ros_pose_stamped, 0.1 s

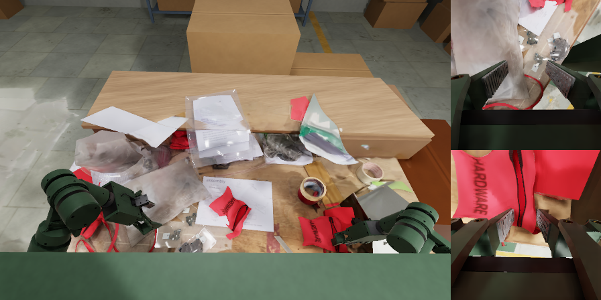R 300 -424 26, 5 8 -100, 4 -100 -7, 42. L 353 231 143, 14 -26 -96, -88 -47 0, 68. Base. Head 0 54. Camera 115 0 849, 58 0 -81, 0 -100 1
right_pose: {position: {x: 0.2997, y: -0.4237, z: 0.0261}, orientation: {x: -0.999, y: -0.019, z: -0.024, w: 0.038}}
right_gripper: {position: 0.0421}
left_pose: {position: {x: 0.3535, y: 0.2314, z: 0.1431}, orientation: {x: 0.848, y: -0.509, z: 0.128, w: 0.075}}
left_gripper: {position: 0.0684}
base: {forward: 0.0000, left: 0.0000, turn_left: 0.000}
head: {pan: 0.000, tilt: 0.948}

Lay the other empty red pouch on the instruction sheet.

right_pose: {position: {x: 0.2988, y: -0.4149, z: 0.0261}, orientation: {x: -0.994, y: -0.003, z: -0.027, w: 0.107}}
right_gripper: {position: 0.0437}
left_pose: {position: {x: 0.3536, y: 0.2312, z: 0.1432}, orientation: {x: 0.847, y: -0.510, z: 0.128, w: 0.076}}
left_gripper: {position: 0.0701}
head: {pan: 0.000, tilt: 0.947}
